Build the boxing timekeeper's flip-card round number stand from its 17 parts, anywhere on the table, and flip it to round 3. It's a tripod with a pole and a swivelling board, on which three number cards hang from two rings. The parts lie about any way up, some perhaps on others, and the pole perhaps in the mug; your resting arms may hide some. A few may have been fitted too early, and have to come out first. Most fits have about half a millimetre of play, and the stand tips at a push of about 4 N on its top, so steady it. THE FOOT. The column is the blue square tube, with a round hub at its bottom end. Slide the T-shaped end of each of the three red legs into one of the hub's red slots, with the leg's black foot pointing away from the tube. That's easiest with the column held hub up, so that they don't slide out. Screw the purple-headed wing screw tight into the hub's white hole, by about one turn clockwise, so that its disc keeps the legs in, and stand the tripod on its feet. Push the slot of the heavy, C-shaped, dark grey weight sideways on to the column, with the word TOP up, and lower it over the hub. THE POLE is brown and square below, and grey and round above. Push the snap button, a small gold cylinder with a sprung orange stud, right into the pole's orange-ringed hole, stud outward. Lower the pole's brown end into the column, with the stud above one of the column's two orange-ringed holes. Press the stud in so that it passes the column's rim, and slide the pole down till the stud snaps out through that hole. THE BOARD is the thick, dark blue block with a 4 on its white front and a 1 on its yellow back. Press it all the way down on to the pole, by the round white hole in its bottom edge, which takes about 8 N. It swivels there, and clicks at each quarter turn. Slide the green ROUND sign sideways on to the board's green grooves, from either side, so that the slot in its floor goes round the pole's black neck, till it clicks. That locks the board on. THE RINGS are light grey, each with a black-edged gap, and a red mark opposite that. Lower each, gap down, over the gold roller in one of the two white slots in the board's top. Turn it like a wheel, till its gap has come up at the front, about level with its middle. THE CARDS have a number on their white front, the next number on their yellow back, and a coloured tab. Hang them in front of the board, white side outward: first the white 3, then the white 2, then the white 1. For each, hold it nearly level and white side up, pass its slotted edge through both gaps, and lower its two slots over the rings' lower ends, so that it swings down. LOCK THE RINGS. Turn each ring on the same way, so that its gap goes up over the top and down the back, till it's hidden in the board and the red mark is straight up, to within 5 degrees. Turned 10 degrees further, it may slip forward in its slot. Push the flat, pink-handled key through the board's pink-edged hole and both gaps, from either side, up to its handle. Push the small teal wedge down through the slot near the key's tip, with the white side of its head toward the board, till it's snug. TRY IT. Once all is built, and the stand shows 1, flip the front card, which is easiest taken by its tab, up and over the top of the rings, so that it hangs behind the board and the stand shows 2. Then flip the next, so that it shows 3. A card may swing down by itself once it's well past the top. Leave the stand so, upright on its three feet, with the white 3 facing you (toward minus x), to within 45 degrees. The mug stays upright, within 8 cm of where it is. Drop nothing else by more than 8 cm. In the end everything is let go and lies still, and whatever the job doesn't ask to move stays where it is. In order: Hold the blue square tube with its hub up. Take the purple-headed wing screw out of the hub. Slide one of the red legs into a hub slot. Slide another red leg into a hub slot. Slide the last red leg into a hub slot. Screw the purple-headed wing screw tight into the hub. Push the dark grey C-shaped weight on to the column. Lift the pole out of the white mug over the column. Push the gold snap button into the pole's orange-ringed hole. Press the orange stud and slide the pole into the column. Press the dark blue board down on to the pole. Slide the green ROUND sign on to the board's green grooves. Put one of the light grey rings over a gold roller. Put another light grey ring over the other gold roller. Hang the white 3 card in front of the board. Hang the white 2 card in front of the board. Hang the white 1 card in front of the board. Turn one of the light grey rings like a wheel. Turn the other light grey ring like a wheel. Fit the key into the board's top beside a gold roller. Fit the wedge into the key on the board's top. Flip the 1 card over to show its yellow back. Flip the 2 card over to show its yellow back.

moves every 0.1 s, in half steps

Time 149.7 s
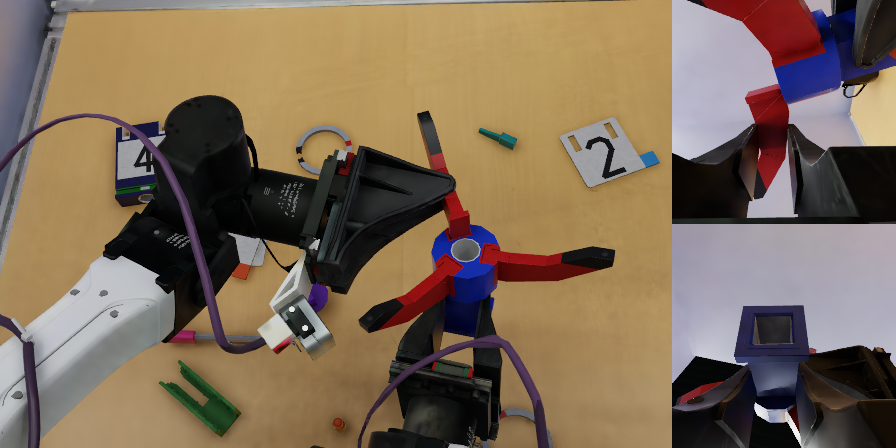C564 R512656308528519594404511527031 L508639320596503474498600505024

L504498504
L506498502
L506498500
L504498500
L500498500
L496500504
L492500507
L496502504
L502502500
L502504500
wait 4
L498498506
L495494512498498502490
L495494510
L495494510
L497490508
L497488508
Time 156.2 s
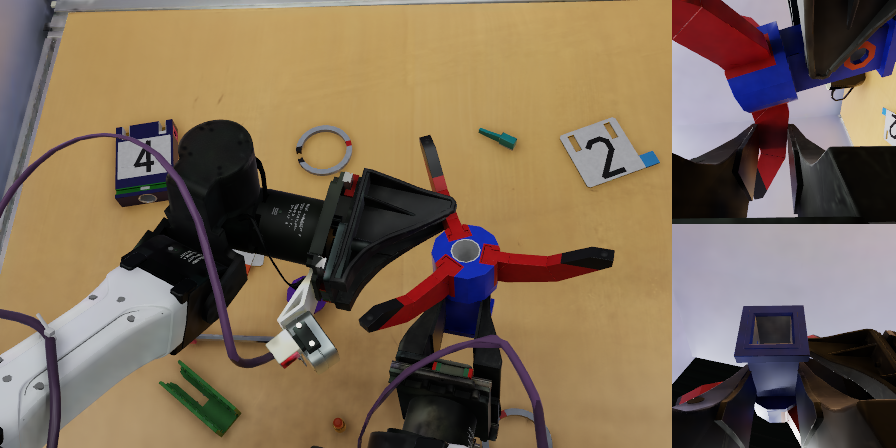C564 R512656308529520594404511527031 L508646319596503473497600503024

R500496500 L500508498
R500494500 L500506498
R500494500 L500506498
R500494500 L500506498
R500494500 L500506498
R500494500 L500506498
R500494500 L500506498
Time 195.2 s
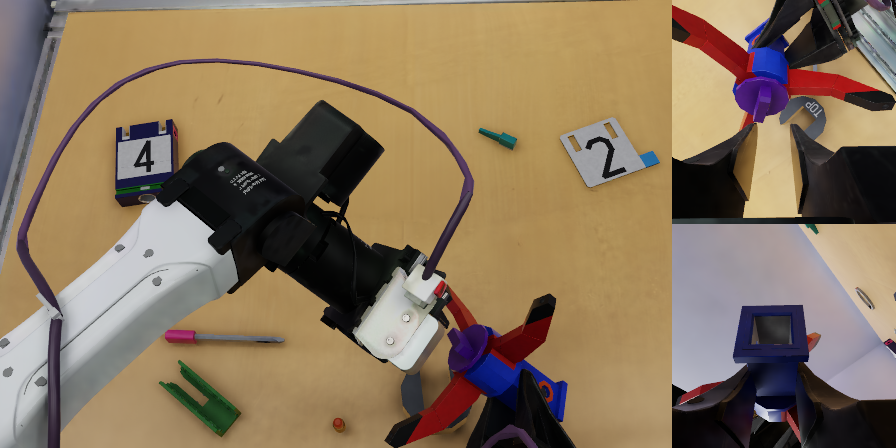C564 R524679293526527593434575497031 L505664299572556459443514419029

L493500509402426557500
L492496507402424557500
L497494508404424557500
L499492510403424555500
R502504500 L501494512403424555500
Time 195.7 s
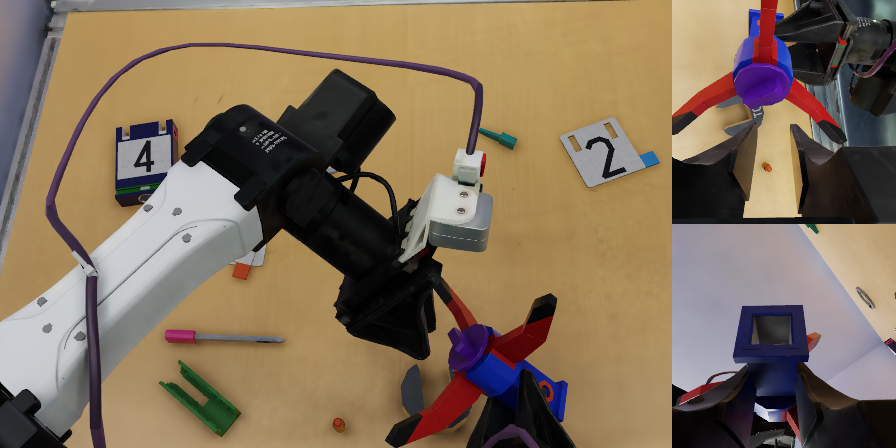C564 R524679293526527593434575497031 L504663299571557459487453413029

L503494514403424555500
L505494516405424555500
L509494515405424553500
L511494517405424553500
L511496519405424553500
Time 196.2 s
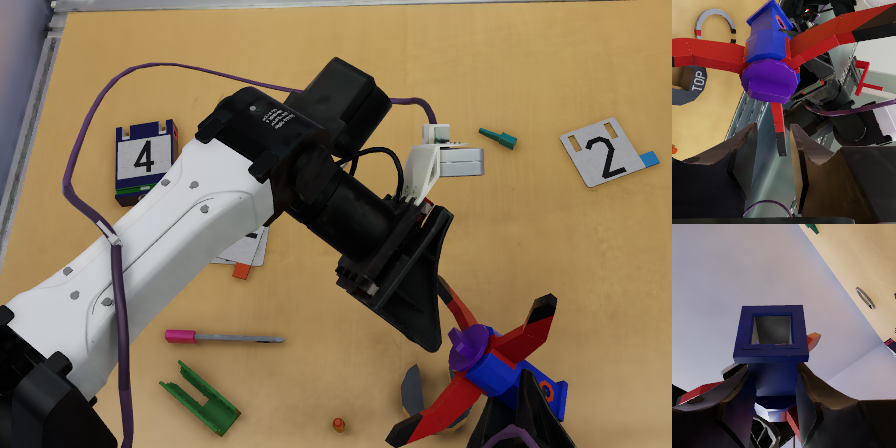C564 R524679293526527593434575497031 L504663300571557459540419457029

L513500521407426552500
L513504521407426552500
L511510519411428550500
L509516517413432550500
L507520518425442543500
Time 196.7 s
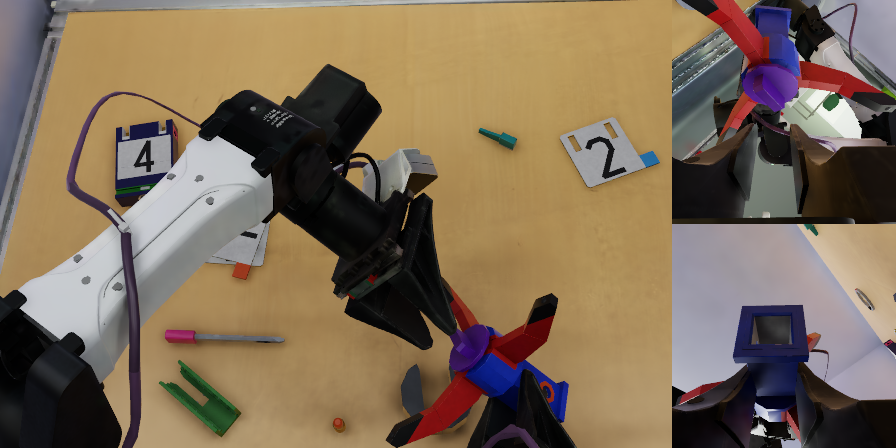C564 R524679293526527593434575497031 L506663301571557458569430522029

L505514518438450536500
L503514516458464525500
L499514512471474518500
L499508512487484509500
L499506510494490504500
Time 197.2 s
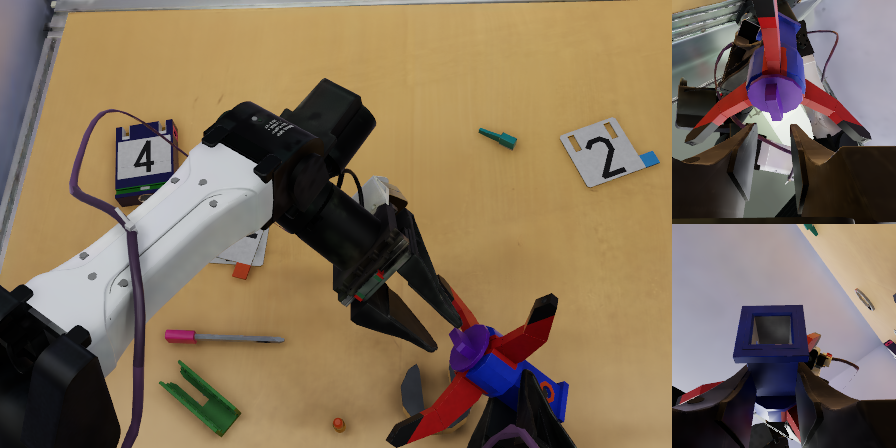C564 R524679293526527593434575497031 L507665302570557457571449549029

L499502510
L497500510
L497498508
L497498508
L497498508
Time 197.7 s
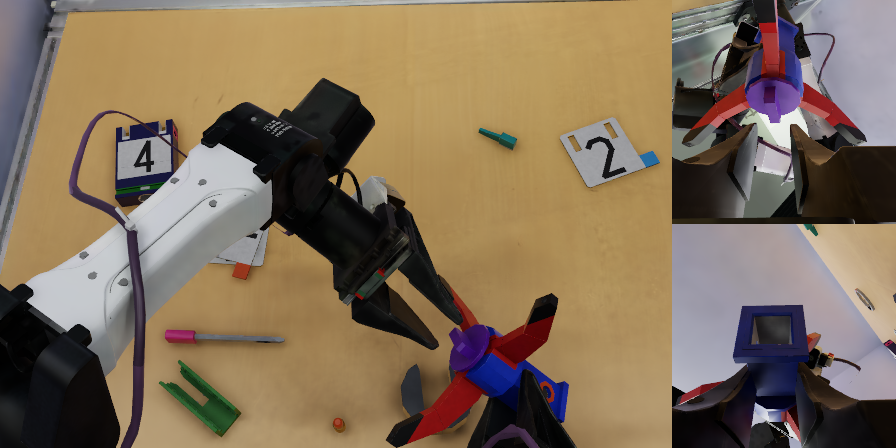C564 R524679293526527592434575497031 L507665302571557458570450551029

L496498504
hold
hold
hold
hold
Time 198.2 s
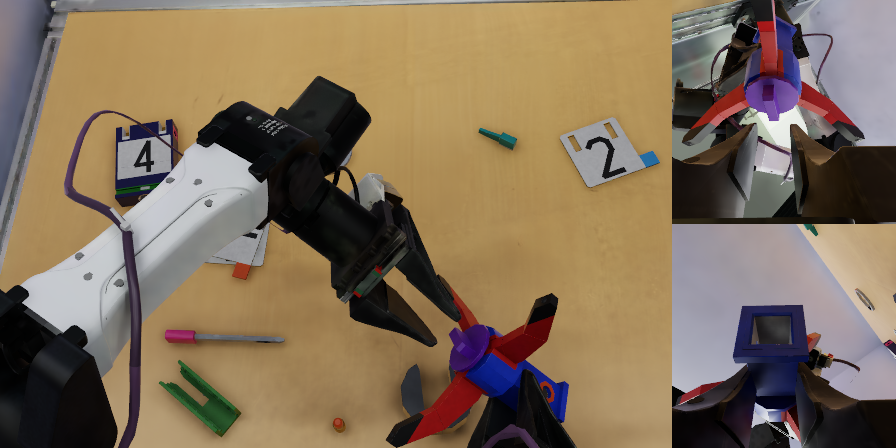C564 R524679293526527592434575497031 L506665303571557459569449551029

hold
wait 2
L510506497500498500500
L518508495500494500500
L520508495500494500500
L522506493
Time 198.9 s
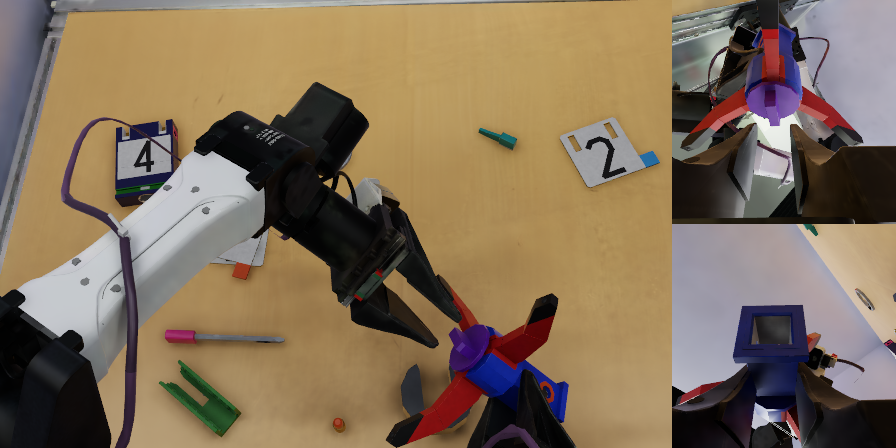C564 R524679293526527593434575497031 L507666303573556461568450554029

L521506491
L521510487
L519514485
L517514485502504502500
L515512483
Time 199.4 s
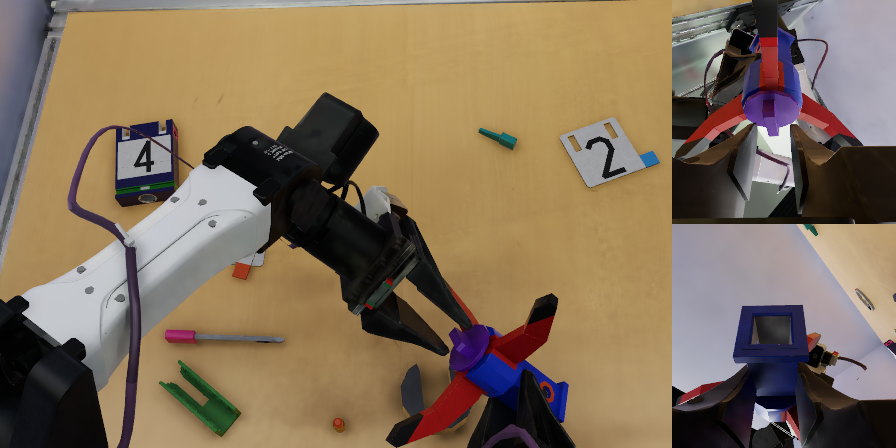C564 R524679293526527593434575497031 L509667301573556461567449554029

L513508487
L509508491
L508506493
L508504493
L506504494
L506504494
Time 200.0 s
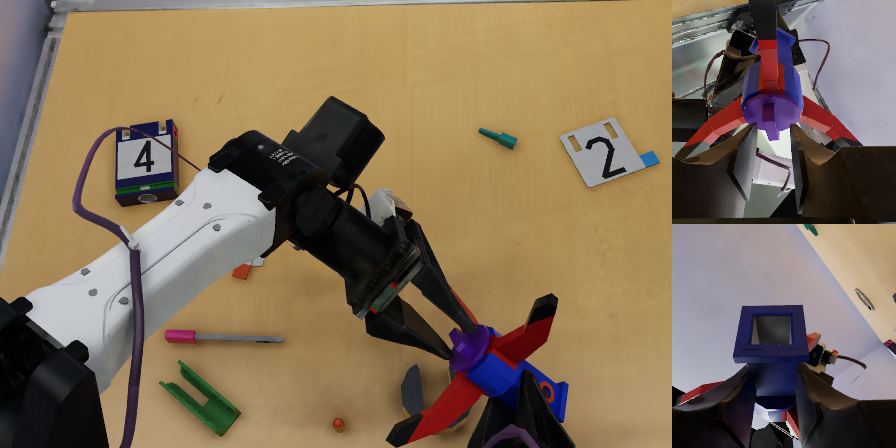C564 R524679293526527592434575497031 L510668301573556461568449553029

L506504494
L504502496
hold
hold
hold
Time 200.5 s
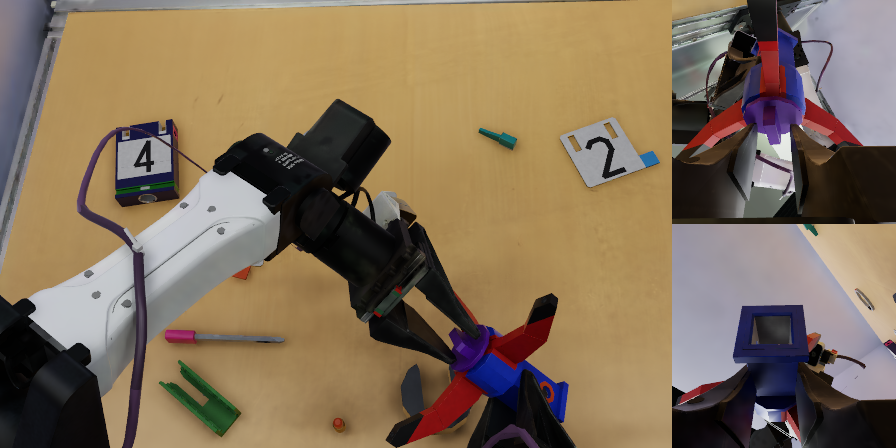C564 R524679293526527592434575497031 L510668300572557461569449552029

hold
L500500500498500500470
L500500500498500500470
L500500500498500500481
L500500500498500500492
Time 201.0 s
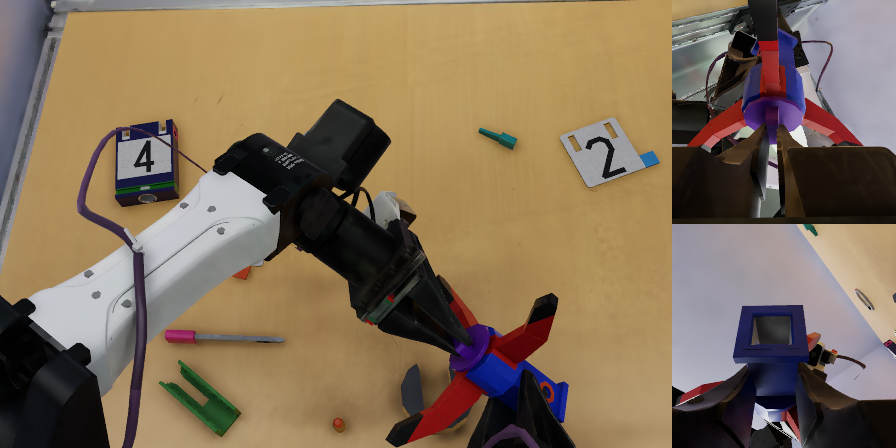C564 R524679293526527592434575497031 L510668300572557461569449552009

L500500500498500500492
L500500500498500500492
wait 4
L498502498512510497492
L498502496526520494492
L498502498537530487492
L502500500545536481492
L502502500547538477492
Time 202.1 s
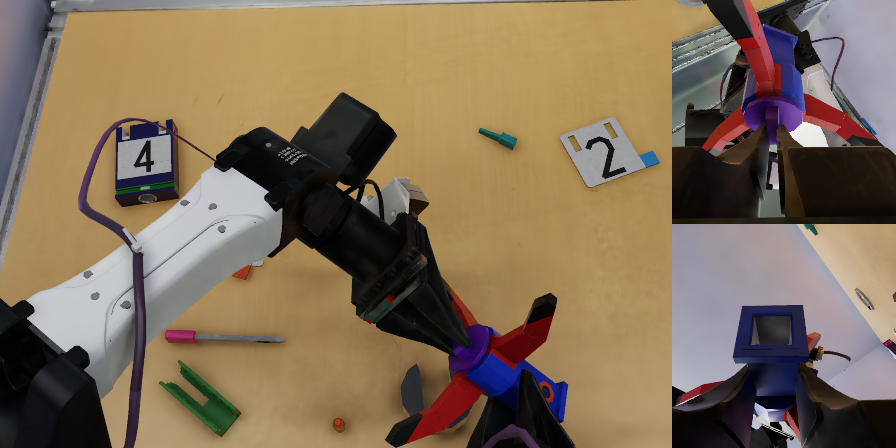C564 R524679293526527593434575497031 L510668300571559462570439536009

L502502500545538477492
L502502500544540475492
L504502502546540475492
L504504502544540475492
L504502502544540475492
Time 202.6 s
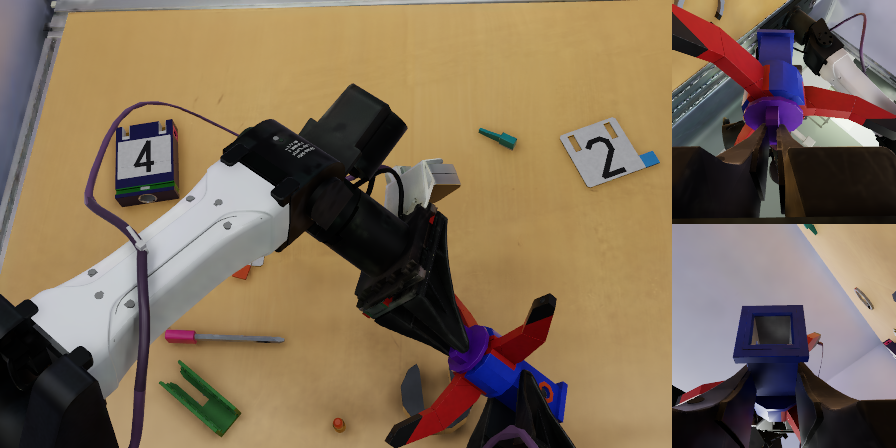C564 R524679293526527593434575497031 L511668300571559462565424505009

L504502502544540475492
L504502502546540475492
L504502502546540475492
L504502502546540475492
L504502502546540475492
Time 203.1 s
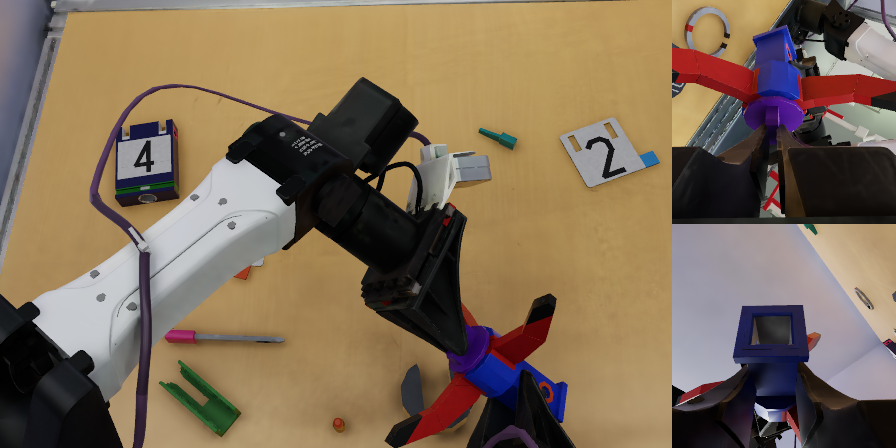C564 R524679293526527593434575497031 L511668300571559462552419472009

L504502502546540475492
L504502502546540475492
L504502502546540475492
L504502502548538475492
L504500502548540475492
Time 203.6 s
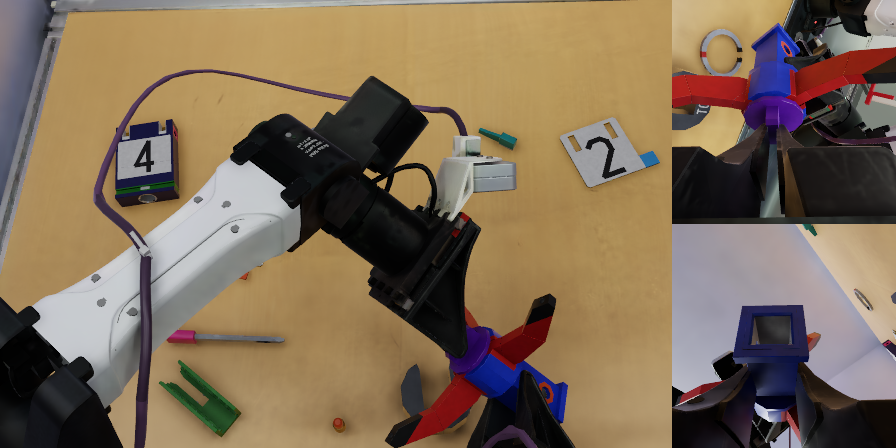C564 R524679293526528592434575496031 L511668299571559462533423445008

L504500502550540475492
R500496500 L502496502550540475492
R498494500 L502496502552540472492
R498494500 L500494502552540472492
R498494500 L500494502552538472492
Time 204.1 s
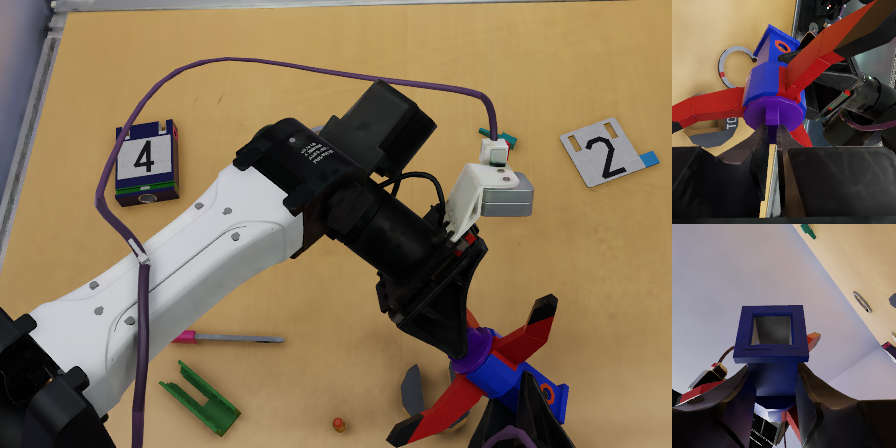C564 R524680293527528592434575496031 L512668299571558461509437423009

R498494500 L500494502552538472492
R498494500 L500496502552538472492
R498494500 L500496502552538472492
R498496500 L500496502552538472492
R498496500 L500496502552538472492
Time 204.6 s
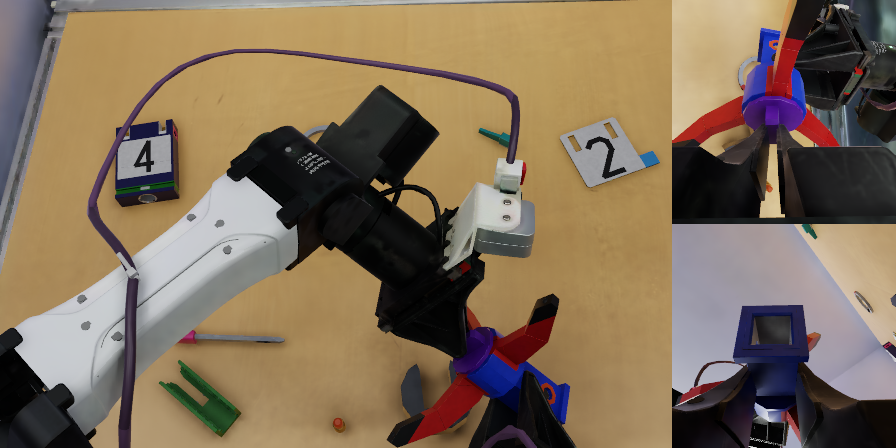C564 R525680293527528592434575497031 L512668299571558461484459410008

R498496500 L500496502552538472492
L500496502552538472492
L500498502552538472492
L502498502552540472492
L502498502552538472492
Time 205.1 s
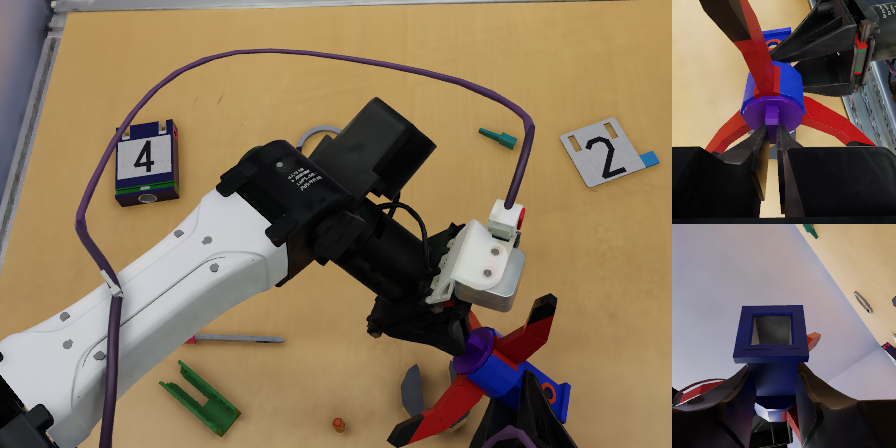C564 R525679293527527592435576497031 L512668299571558461462485409008

L502498502550538473492
L500498500543532477492
L500500498537528481492
L502502498529522484492
L502502500525518486492
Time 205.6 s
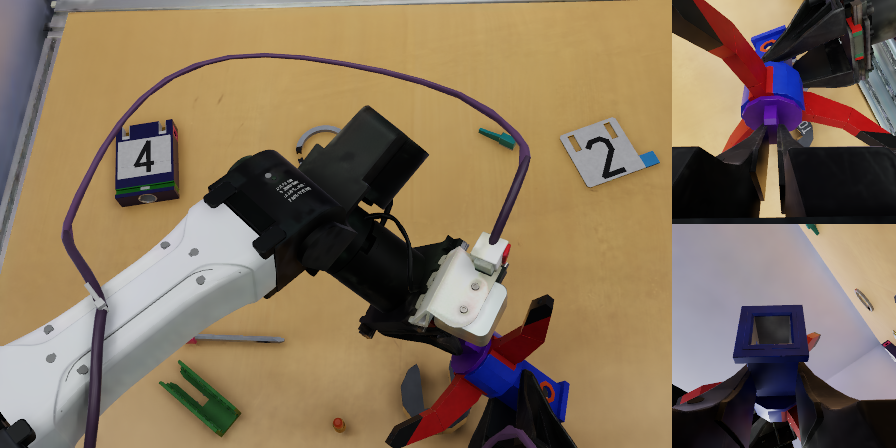C564 R524679293526526593435576497031 L511667298572558461452501412009

L502504500521516489492
L504502500519516491491
L504502500519514491491
L504502500519514491491
L504504500518512493491
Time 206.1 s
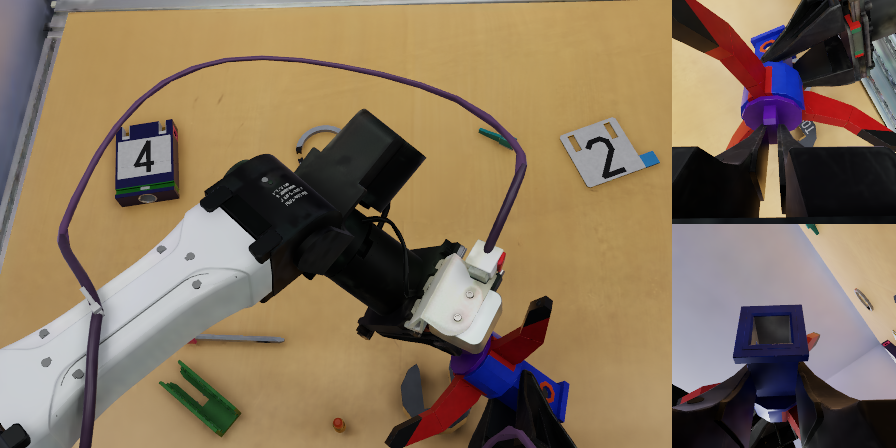C564 R524679293526526593435576497031 L511667298572557461450504413009

L504502502516512493491
L504502502512510495491
L504502502510506497490
L502502502506504498490
hold
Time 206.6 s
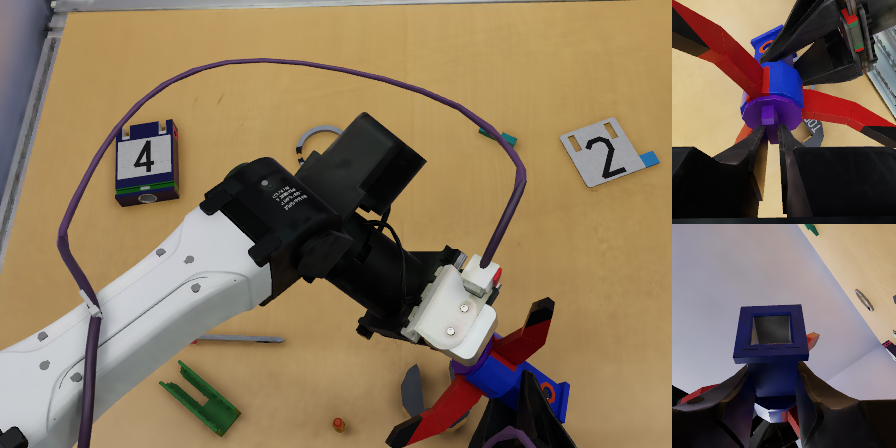C564 R524679293526527593435576497031 L511667298572558461447510416011

hold
hold
hold
L502500502500498500518
L502500502500498500518
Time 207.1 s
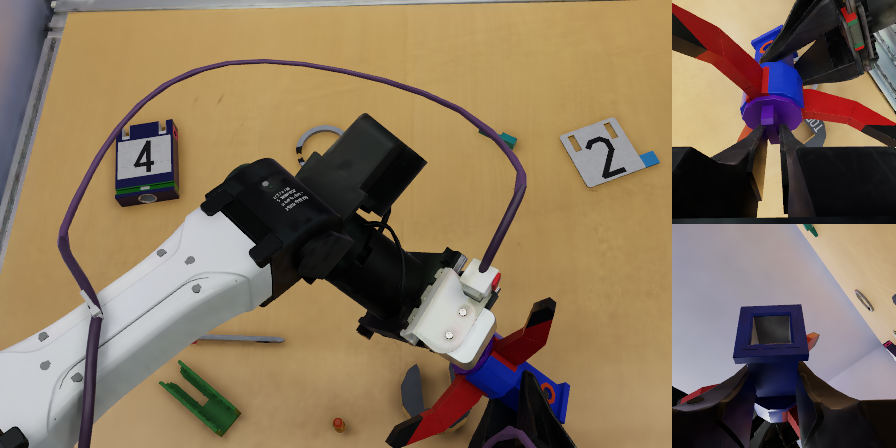C564 R524679293526527592433574497031 L512668298572558461445513418019

L500500502498498502516
R500498500500498494490 L496496502492492505500
R500496502499498492490 L494496502488492505500
R500496502499498492490 L494496500488492505500
R500496500499498492490 L496496500488492505500
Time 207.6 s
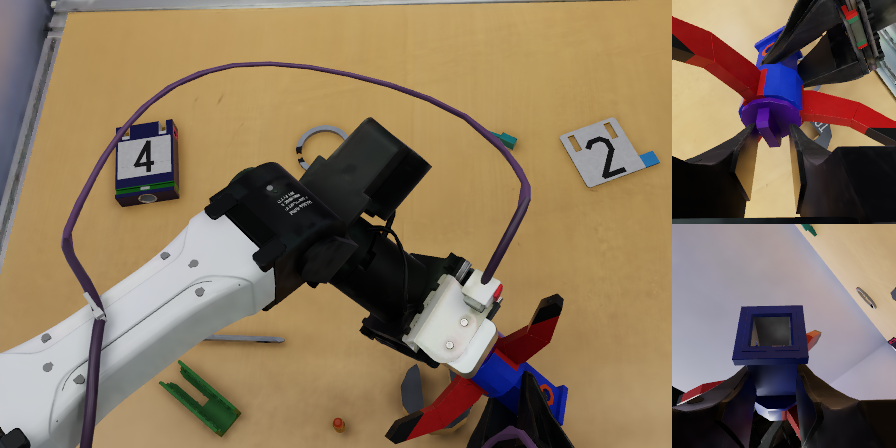C564 R524680293526528592431572497031 L512668298571558462444515419027

R500496500499496492490 L476486500488496507500
R500496500501498492490 L454476503488500507500
R500498502502498494490 L439464516492500507500
R500500500502498494490 L434460527496500502500
L418460540503488508500
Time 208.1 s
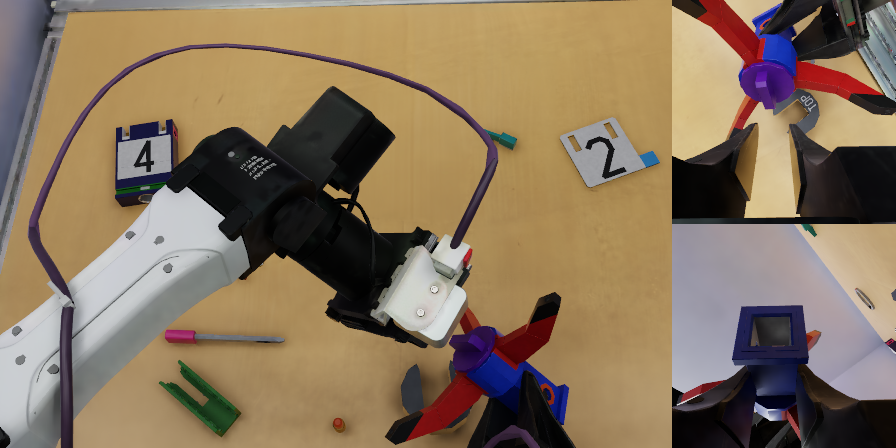C564 R524679293526528592432573497031 L504663302570561463448509415027

L403464551507476512500
R495496508505504518490 L384474566515452519500
R489492515511508541490 L367476579528432522500
R483488519514510557490 L361488576530416524500
R480482523517512571490 L361506572528404526500
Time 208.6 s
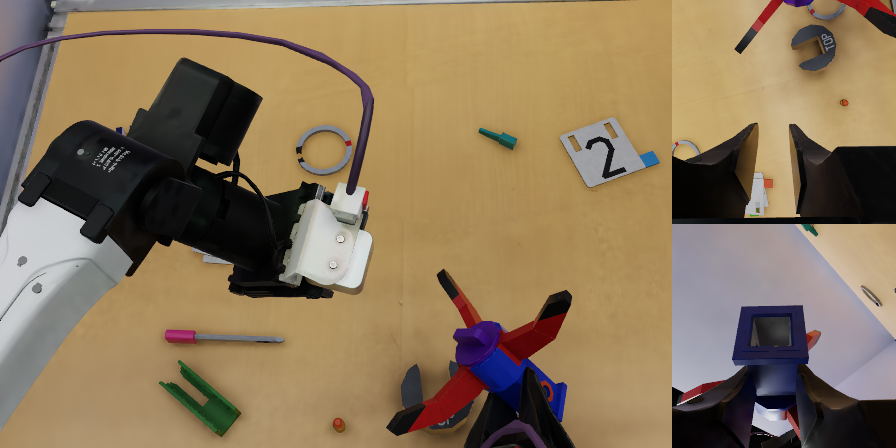C564 R524680294527530592426567500031 L481657312571570495478515404027

R474474526522514585490 L369522573526398522500
R470464526526516594490 L373530577525392518500
R470458530529518602490 L375532579525390512500
R470456532531518604490 L375524579529390508500
R472452534533518604490 L379518576530392502500
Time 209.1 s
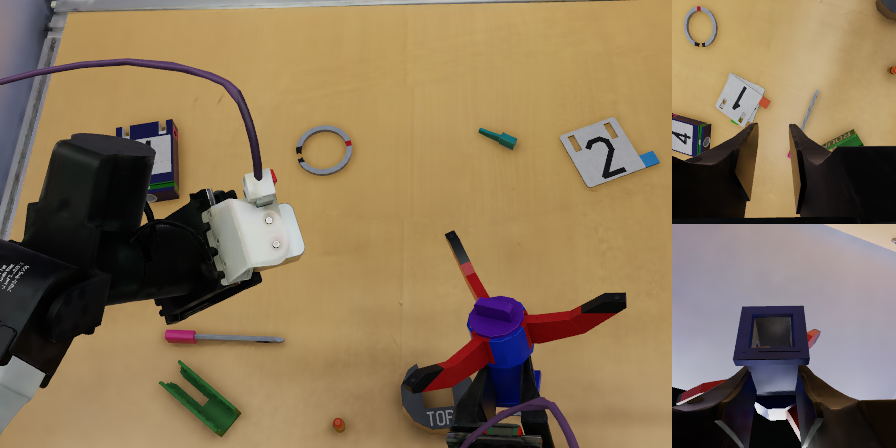C564 R522677299523534591405526515031 L458663319552574542535527410027

R474448534535520604490 L379514574532394500500
R474446534537520604490 L388512566532406498500
R474444534539522602490 L398508561530416496500
R476442534541522601490 L421506547524438498500
R478440536541524601490 L438506538518454499500
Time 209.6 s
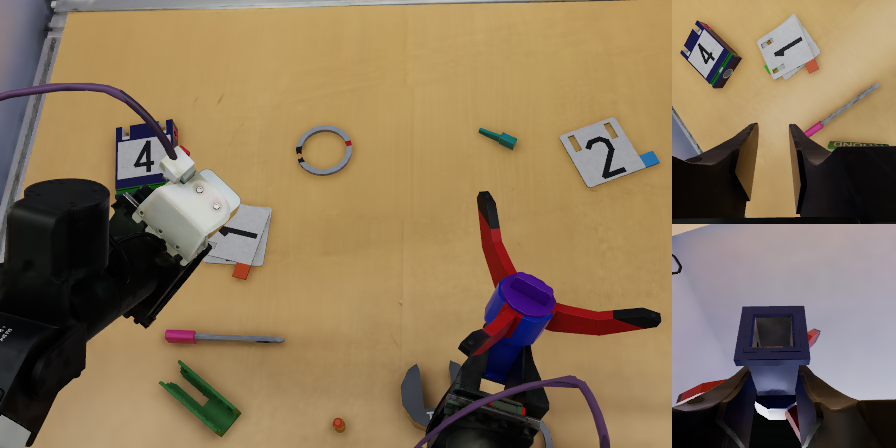C564 R520675304519534592408473529031 L440668325524568569572536440027

R480438535541524601490 L462500531514472501500
R480436535541526601490 L474498526510482501500
R482438537543526601490 L483496521510488501500
R482440537543526599490 L487496521508490501500
R482446537543526599490 L487496519508492501500
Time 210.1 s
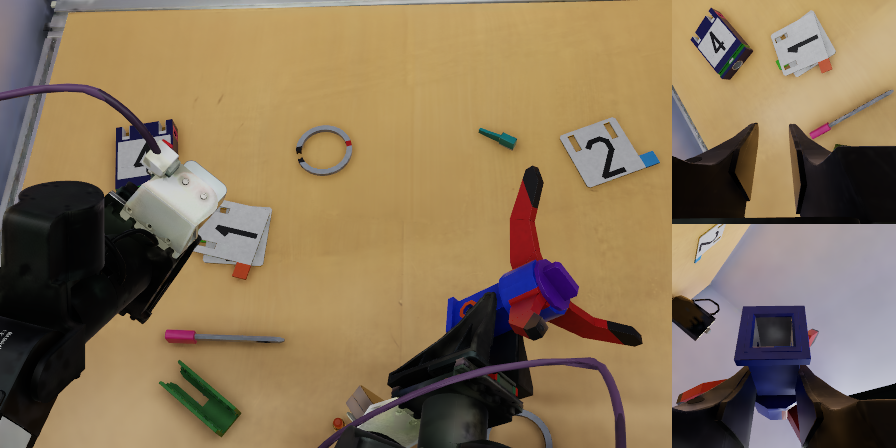C564 R519671310516530594440427534031 L438668326519566572576536446027

R482448537541526599490 L487498519508492501500
R478452538539524600490 L489500517506494502500
R475456540539524600490 L493502511
R471462542537522600490 L498500506
R467470546537520600490
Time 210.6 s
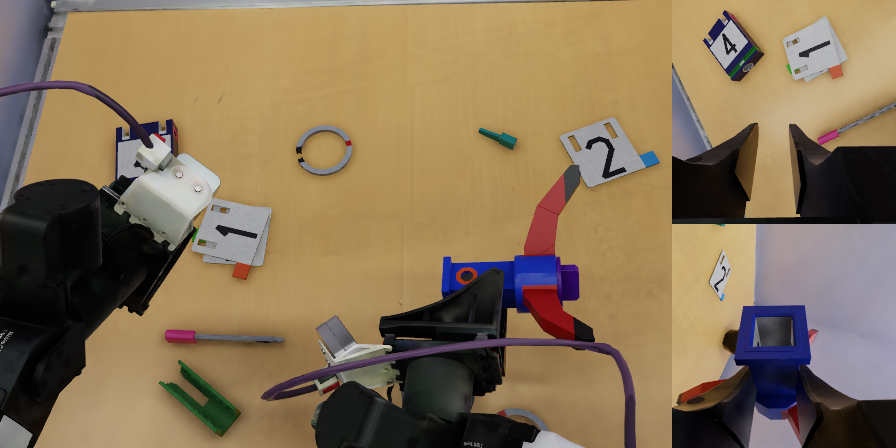C564 R518669315517523596492403525031 L436667329517564575578539450027

R461478549535518600490
R455488551533516598490 L502506500
R446496556533512598490 L502506498
R440500558533508600490 L502504498
R432500563533504604490
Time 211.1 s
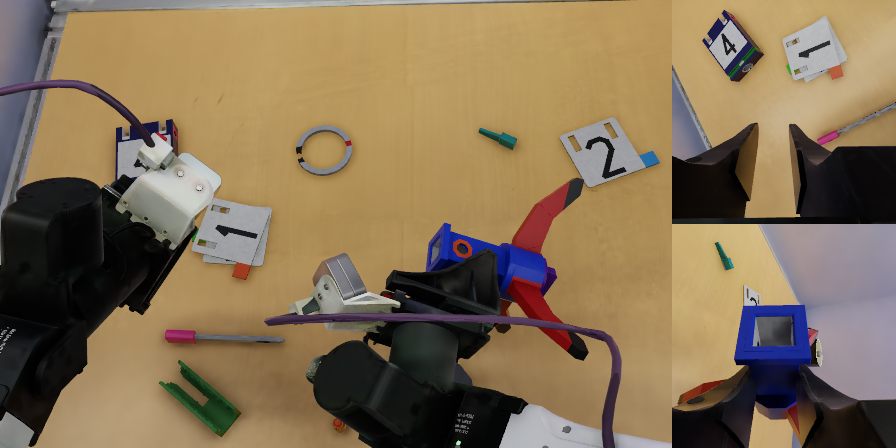C564 R515672322520518596542410508031 L436667329517564575578539450027

R428500565533500606490
R420500568534494610490
R413500572534490610490
R405498575536482612490
R397496577538476614490
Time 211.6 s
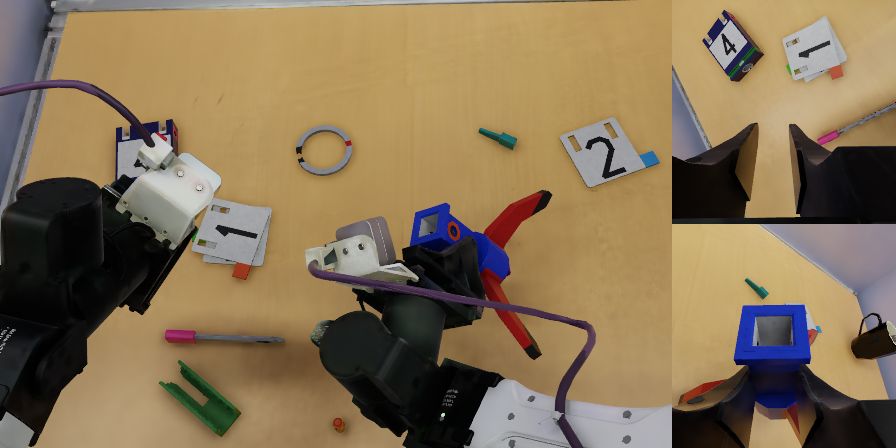C564 R511680331522513597579440490031 L436667329517564575578539450027

R393488579540472616490
R391484580542466615490
R395484573541462605490
R400480569541460595490
R415484552533464570490
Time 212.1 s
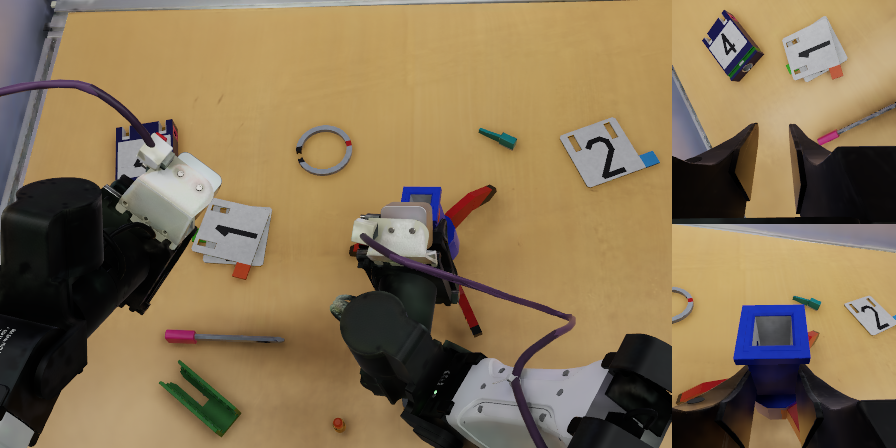C564 R505688341519508598597484482031 L436668329517564575578539450027

R426490539525466546490
R432480527520466531490
R429476521518464525490
R429474521518462523490
R429474519517462521490
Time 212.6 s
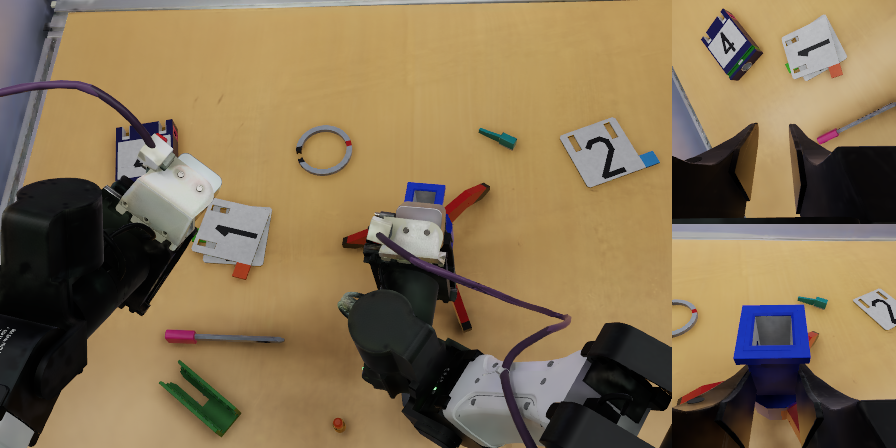C564 R506689343521506598598492480031 L436668329516564575577538450027

R429474519517462521490
R429472519515462521490
R429470519515462519490
R431470515513462517490
R433468513513464517490
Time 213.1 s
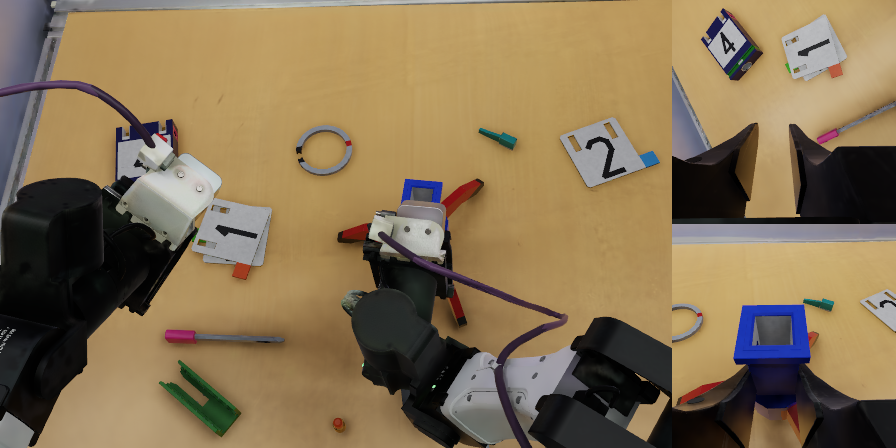C564 R504690345519504598598495482031 L436668329516564575577538450027

R439468510513466515490
R444466508511470515490
R450466505511474515490
R462468503511480515490
R472470502509486513490
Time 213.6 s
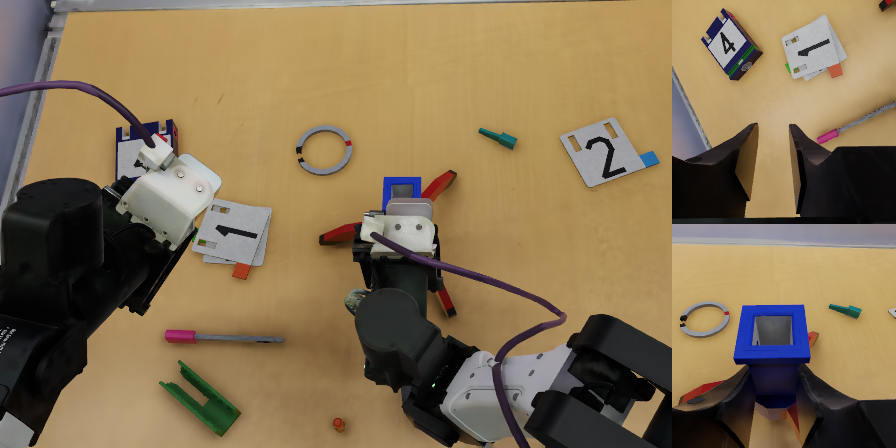C564 R498690346506504600600497494031 L436668329516564575577538450027

R484472501509494511490
R496474500507500512490
R508478503507506510490
R512482505505508508490
R512484503502508506490
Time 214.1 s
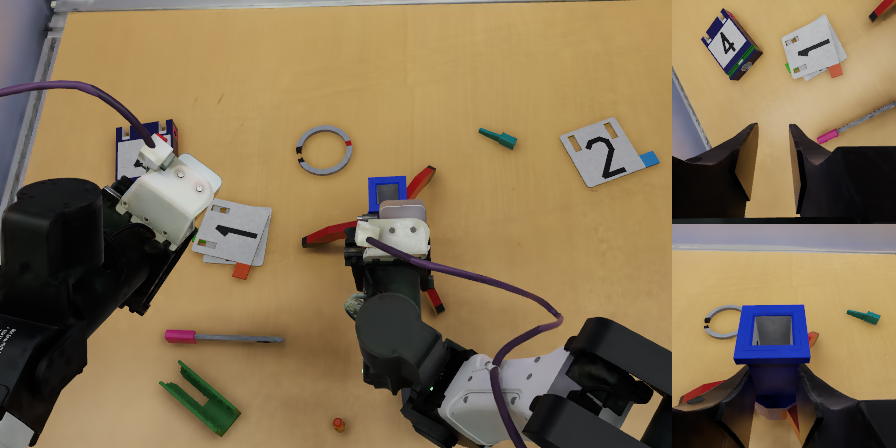C564 R495688345501501600600500499031 L436668329516564575577538450027

R512488503502508504490
R510492503500506502490
R508492501
R504492502
R500492500
